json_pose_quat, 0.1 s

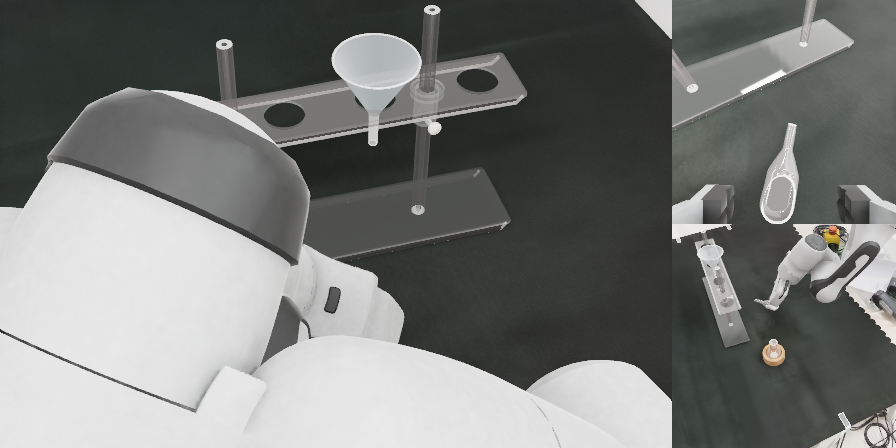R 434 29 99, 33 -37 -87, -67 -74 6, 59. Camera -169 261 896, 64 -28 -72, -40 -92 0
{"arm": {"position": [0.434, 0.029, 0.099], "rotation": [0.118, 0.903, -0.344, 0.229], "gripper": 0.059}}

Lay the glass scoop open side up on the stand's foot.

{"arm": {"position": [0.428, 0.041, 0.087], "rotation": [0.117, 0.869, -0.421, 0.233], "gripper": 0.062}}
